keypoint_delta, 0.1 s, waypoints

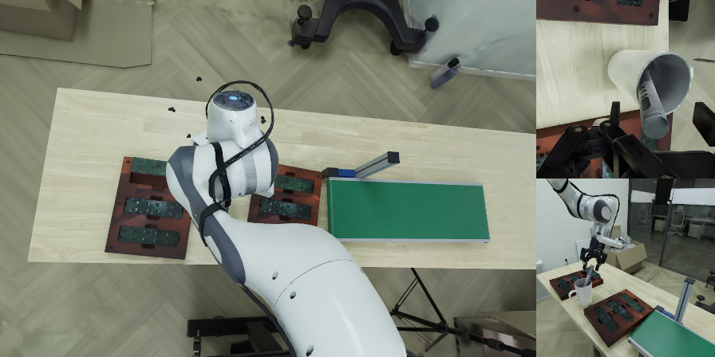R 36 819 99, 1 91 -41, -10 -41 -91, 70. Camera 1004, 18 96 20, 98 -18 0

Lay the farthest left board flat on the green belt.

R501497500500499497501503505
